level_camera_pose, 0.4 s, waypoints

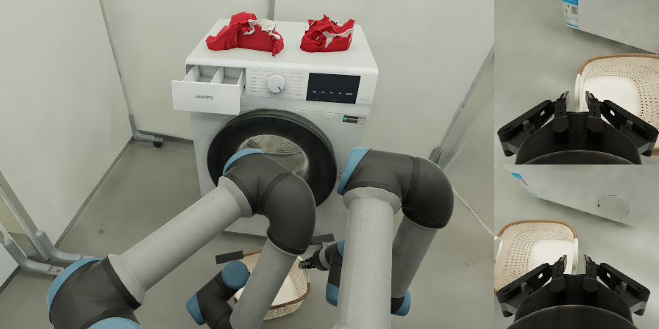R 228 1035 649, -30 88 38, 93 19 31, 36. L -60 1032 583, -10 89 44, 98 0 22, 36. Camera 1218, 0 64 77, 100 0 0
R557759412470588538593519531036 L485758396490589544598500522036

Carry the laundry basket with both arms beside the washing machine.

R556761413470588538593519531020 L485761397490589544598500521020
